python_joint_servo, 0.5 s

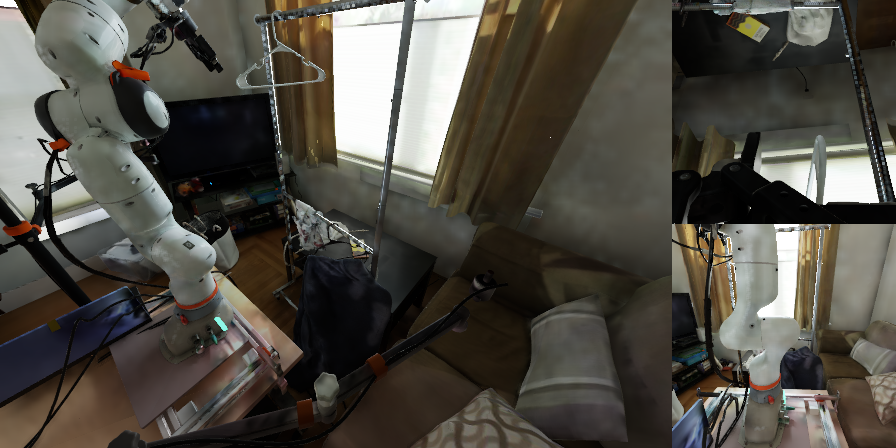R joints 12 -9 35 -68 -21 79 49, 385 321 1020, 50 -8 -86, 15 99 -1, 89. Camera -76 -652 1068, 61 55 -57, 67 -74 0
arm.servo_j([0.213, -0.152, 0.614, -1.189, -0.362, 1.382, 0.851])
arm.gripper.move(0.089)

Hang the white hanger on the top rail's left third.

arm.servo_j([0.213, -0.129, 0.630, -1.160, -0.375, 1.369, 0.866])
